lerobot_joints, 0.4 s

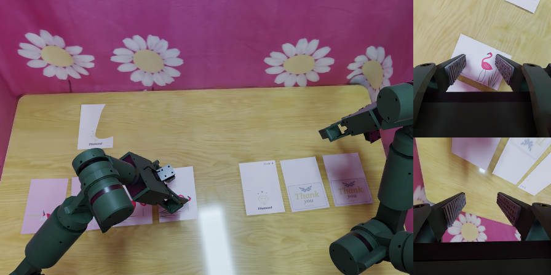R joints -64 112 -105 122 -15 -129 -15, 472 -316 112, 34 15 -93, -41 91 0, 61. L joints -106 -100 146 -115 -12 109 2, 378 79 35, 16 -36 -92, -91 -41 0, 60. Camera 54 36 929, 46 -4 -89, -10 -100 0
{"right_j1.pos": -64.4, "right_j2.pos": 112.2, "right_j3.pos": -105.4, "right_j4.pos": 121.8, "right_j5.pos": -15.0, "right_j6.pos": -129.5, "right_j7.pos": -14.6, "right_grip.pos": 71, "left_j1.pos": -106.4, "left_j2.pos": -100.4, "left_j3.pos": 145.7, "left_j4.pos": -115.1, "left_j5.pos": -12.1, "left_j6.pos": 109.4, "left_j7.pos": 1.8, "left_grip.pos": 70}

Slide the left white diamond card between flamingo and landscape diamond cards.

{"right_j1.pos": -64.4, "right_j2.pos": 112.2, "right_j3.pos": -105.4, "right_j4.pos": 121.8, "right_j5.pos": -15.0, "right_j6.pos": -129.5, "right_j7.pos": -14.6, "right_grip.pos": 71, "left_j1.pos": -107.4, "left_j2.pos": -100.8, "left_j3.pos": 145.0, "left_j4.pos": -117.6, "left_j5.pos": -13.0, "left_j6.pos": 112.5, "left_j7.pos": 1.2, "left_grip.pos": 70}
